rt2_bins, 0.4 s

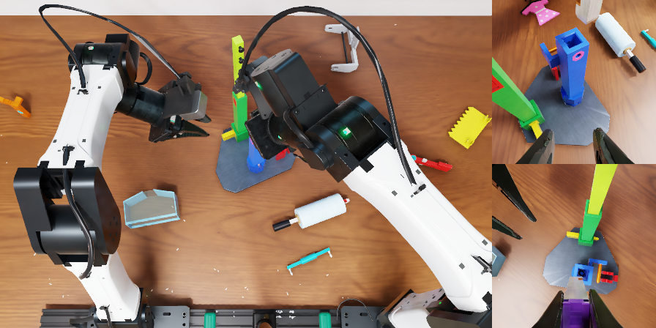R 325 12 290, 47 33 -82, 56 -83 -1, 14. L 353 119 200, -7 -79 -61, -100 9 0, 25. Camera 29 36 909, 33 0 -94, 0 -100 0

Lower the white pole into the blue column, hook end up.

0 135 130 123 120 137 116 255 128 128 128 128 128 128 187
